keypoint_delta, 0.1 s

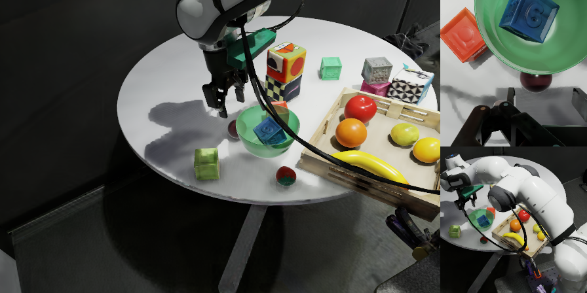R -4 468 596, 14 99 -10, -60 1 -80, 72. Camera 561, -5 71 70, 100 8 0

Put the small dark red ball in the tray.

R506548495489503495494499502
